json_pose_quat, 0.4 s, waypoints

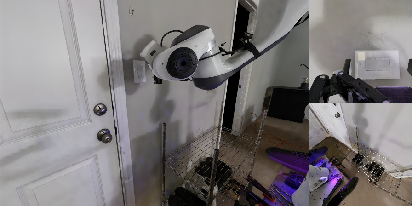R 586 269 541, 92 -40 0, 0 0 -100, 87. Camera 70 629 533, 79 -55 -27, -58 -82 -3
{"arm": {"position": [0.586, 0.269, 0.541], "rotation": [0.387, -0.388, 0.593, -0.590], "gripper": 0.087}}

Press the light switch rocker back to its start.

{"arm": {"position": [0.587, 0.270, 0.540], "rotation": [0.388, -0.390, 0.591, -0.590], "gripper": 0.088}}
